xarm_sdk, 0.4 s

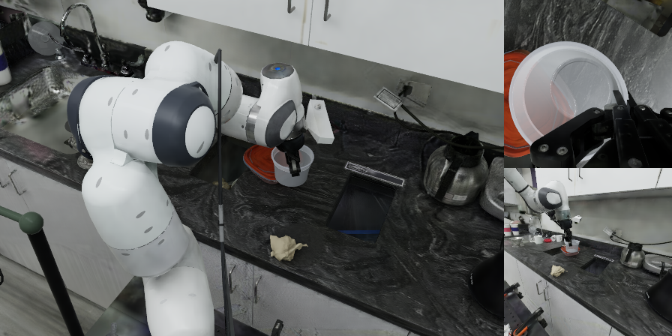R 507 -21 138, 19 -12 -98, -85 -52 -10, 4. Camera -344 -322 986, 65 33 -68, 46 -89 0
arm.set_servo_cartesian([506.6, -20.7, 137.8, -174.1, -11.4, -59.5])
arm.set_gripper_position(41)

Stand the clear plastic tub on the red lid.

arm.set_servo_cartesian([558.8, 35.9, 135.7, -174.0, -10.8, -60.8])
arm.set_gripper_position(0)
